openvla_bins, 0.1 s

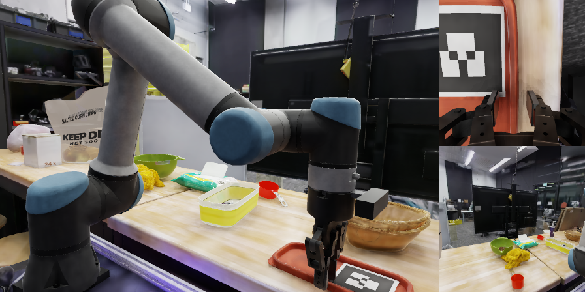R 186 223 512, -2 99 12, -66 8 -75, 31. Camera 308, 2 -99 -13

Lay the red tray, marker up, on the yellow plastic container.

128 128 128 128 128 128 0
